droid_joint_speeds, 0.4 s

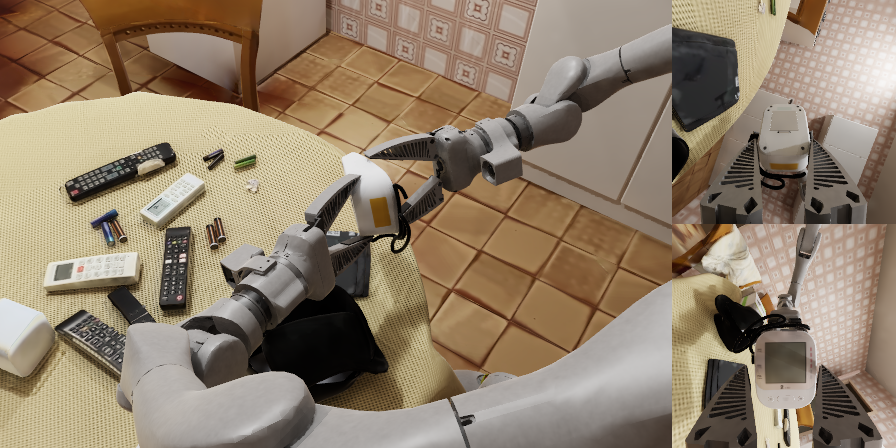R joints -19 -62 -93 -76 -29 51 -37, 494 -56 163, 35 94 -5, 35 -8 93, 119. L joints 0 51 110 -68 -152 59 -33, 489 3 173, 12 -98 -16, 34 -10 93, 92. Camera 90 507 865, 44 -50 -75, -75 -66 0

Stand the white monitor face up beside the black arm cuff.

[-0.08, 0.00, 0.12, -0.03, 0.04, -0.02, 0.10, 0.34, 0.00, 0.00, 0.00, 0.00, 0.00, 0.00, 0.00, 0.57]
